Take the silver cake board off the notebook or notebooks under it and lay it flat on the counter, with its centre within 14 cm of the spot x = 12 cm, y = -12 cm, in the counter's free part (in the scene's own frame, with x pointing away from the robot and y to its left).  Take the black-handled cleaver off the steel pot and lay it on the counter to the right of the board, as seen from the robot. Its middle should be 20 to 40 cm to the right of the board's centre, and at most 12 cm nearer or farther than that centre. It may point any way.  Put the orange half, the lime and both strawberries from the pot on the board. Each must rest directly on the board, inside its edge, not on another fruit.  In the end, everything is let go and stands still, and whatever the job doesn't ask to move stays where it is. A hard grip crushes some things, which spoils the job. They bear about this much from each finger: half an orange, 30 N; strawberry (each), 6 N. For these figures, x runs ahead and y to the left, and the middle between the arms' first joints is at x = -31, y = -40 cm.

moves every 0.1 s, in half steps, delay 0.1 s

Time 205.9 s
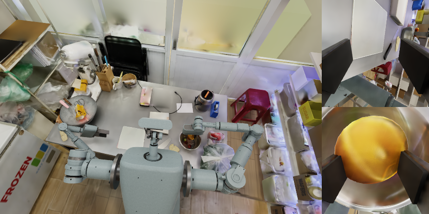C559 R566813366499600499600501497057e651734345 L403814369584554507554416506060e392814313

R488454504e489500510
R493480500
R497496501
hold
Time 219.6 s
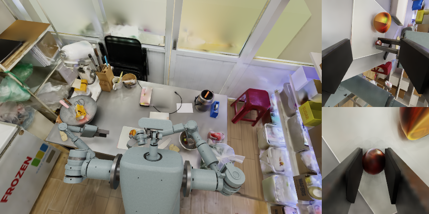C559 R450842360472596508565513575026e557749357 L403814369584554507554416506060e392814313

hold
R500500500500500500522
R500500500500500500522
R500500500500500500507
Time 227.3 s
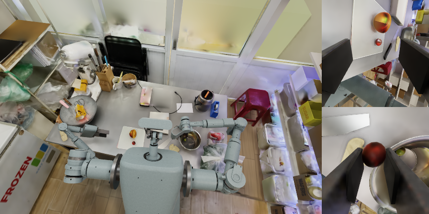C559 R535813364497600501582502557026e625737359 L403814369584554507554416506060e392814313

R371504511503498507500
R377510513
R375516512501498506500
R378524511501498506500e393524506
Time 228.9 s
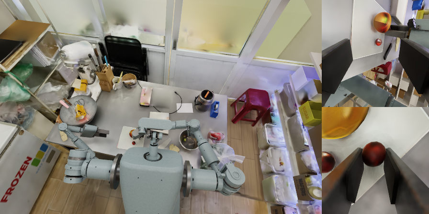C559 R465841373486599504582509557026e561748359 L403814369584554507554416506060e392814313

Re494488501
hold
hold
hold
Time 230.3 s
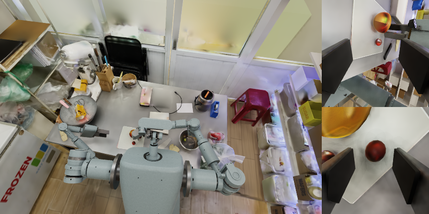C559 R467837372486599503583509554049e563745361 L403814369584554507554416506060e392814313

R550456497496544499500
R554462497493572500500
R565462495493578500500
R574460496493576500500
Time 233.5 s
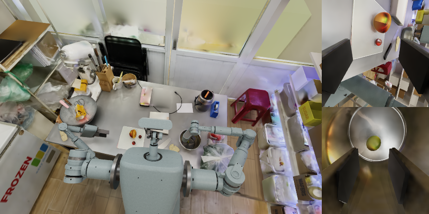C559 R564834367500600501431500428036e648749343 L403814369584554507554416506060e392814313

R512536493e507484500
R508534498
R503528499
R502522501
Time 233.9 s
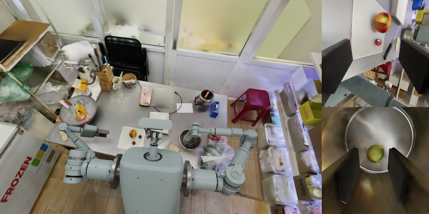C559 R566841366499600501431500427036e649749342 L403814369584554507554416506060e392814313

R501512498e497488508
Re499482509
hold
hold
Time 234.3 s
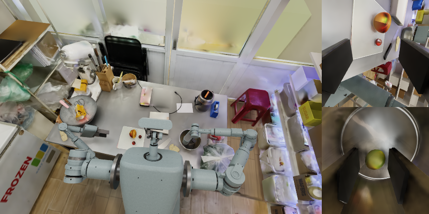C559 R566843365500600500431500427036e649748343 L403814369584554507554416506060e392814313

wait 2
R500500500500500500495
R500500500500500500495
R500500500500500500495
R500500500500500500495
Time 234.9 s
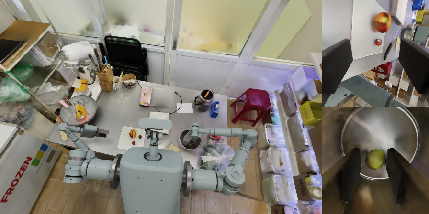C559 R566843365500600500431500427030e649748343 L403814369584554507554416506060e392814313

R500500500500500500495
R500500500500500500495
R500500500500500500495
R500500500500500500495
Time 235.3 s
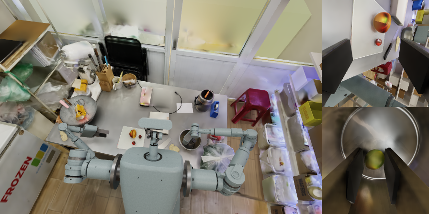C559 R566843365500600500431500427024e649748343 L403814369584554507554416506060e392814313

R500500500500500500495
hold
hold
hold
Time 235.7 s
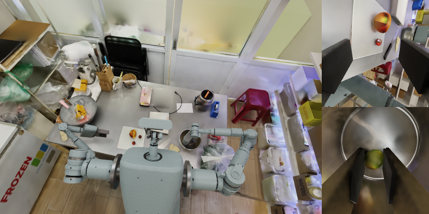C559 R566843365500600500431500427022e649747343 L403814369584554507554416506060e392814313

hold
R500484500
R500468500
R499436502
R499412502
R490396505
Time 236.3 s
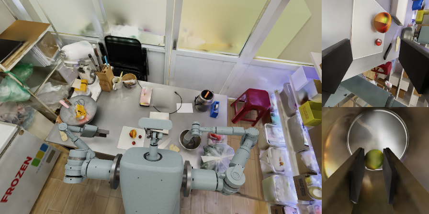C559 R566830365500600500431499427022e649742344 L403814369584554507554416506060e392814313

R482392505
R485420505
R488450504
R493480503e495506504
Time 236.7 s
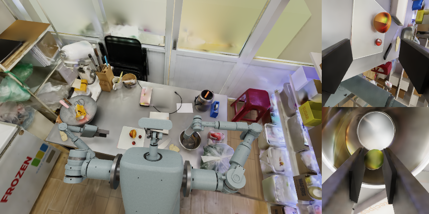C559 R563813366499600500431500427022e649733347 L403814369584554507554416506060e392814313

R496494502e497514501
hold
hold
hold
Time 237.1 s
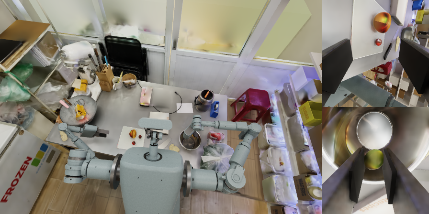C559 R563812366499600501432500427022e647734348 L403814369584554507554416506060e392814313

R484500499
R471500497
R435500493501500503500
R405500492e423524545
R382500490502498504500e401528550
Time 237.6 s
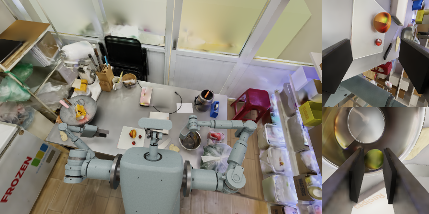C559 R550812365499600501431500428022e637735354 L403814369584554507554416506060e392814313

R369502488501498506500
R366502486501498506500
R367504487
R369510488501498506500
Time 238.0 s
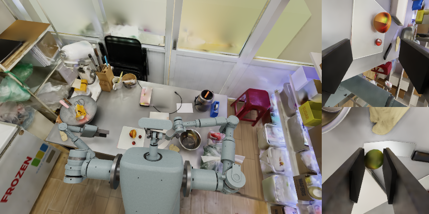C559 R522813363495600502431498428022e613739362 L403814369584554507554416506060e392814313

R371516489e383522514
R370526487501498503500e380526508
R367532484501498506500
R371534485
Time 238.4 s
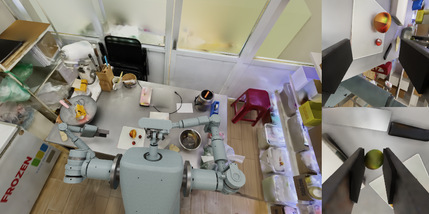C559 R494817361491600503432496427022e588742365 L403814369584554507554416506060e392814313

R373534486501500503500
R383540488501500506500
R393546488
R424560491e428506479
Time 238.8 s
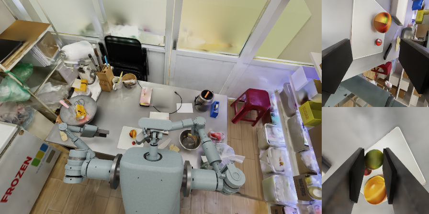C559 R469826359488599504431495428022e567746361 L403814369584554507554416506060e392814313

R452568493e453508484
R478558500
R491546499
R496534499
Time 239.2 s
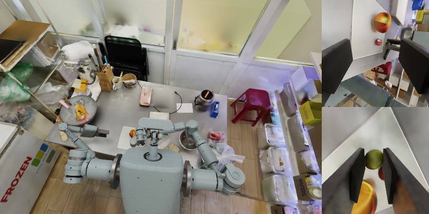C559 R462838358488599503431494427022e558748358 L403814369584554507554416506060e392814313

R497526501e494492501
R498514499e498486503
R502502504
hold
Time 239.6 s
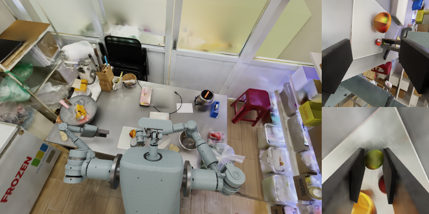C559 R462842358489599503432494427022e557748357 L403814369584554507554416506060e392814313

hold
R500500500502500501525
R498500499502500501525
R500500500500500500510
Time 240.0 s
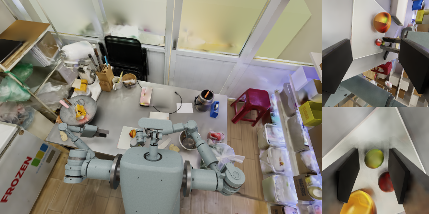C559 R461842358488599504432494427047e557748357 L403814369584554507554416506060e392814313

hold
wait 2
R501488498
R504476498
R510452507
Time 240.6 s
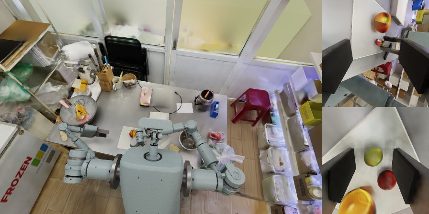C559 R461840358488599504432494427047e558746358 L403814369584554507554416506060e392814313

R516434513
R530434541
R547438564
R557440578
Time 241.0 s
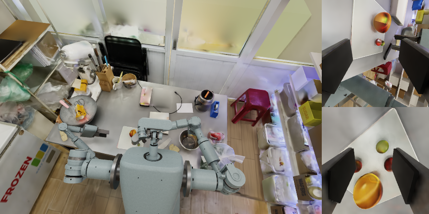C559 R468826366488599504432494427047e565740362 L403814369584554507554416506060e392814313

R560442587
R552448577
R546454568
R531470547
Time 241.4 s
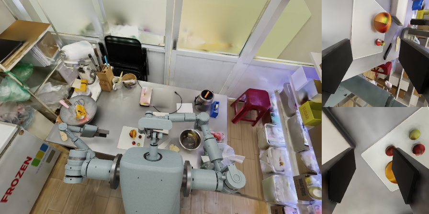C559 R479815381488599504432494427047e574734365 L403814369584554507554416506060e392814313

R519482526
R508492513
R502498504
hold
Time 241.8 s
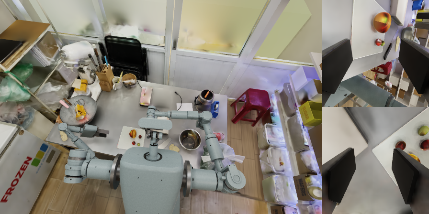C559 R482813385488599504432494427047e577732366 L403814369584554507554416506060e392814313

hold
hold
hold
hold
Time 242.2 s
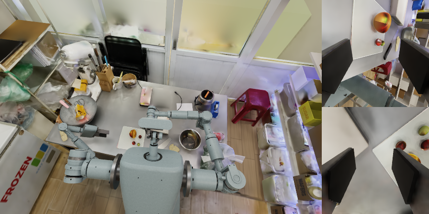C559 R482813385488599504432494427047e577732366 L403814369584554507554416506060e392814313

hold
hold
hold
hold
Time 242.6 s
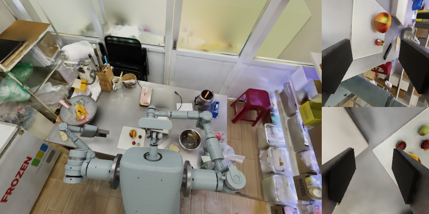C559 R482813385488599504432494427047e577732366 L403814369584554507554416506060e392814313

hold
hold
hold
hold
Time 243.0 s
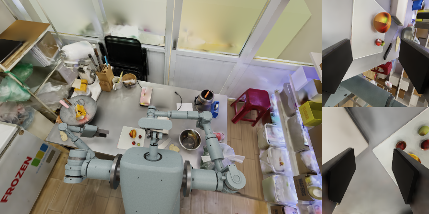C559 R482813385488599504432494427047e577732366 L403814369584554507554416506060e392814313

done
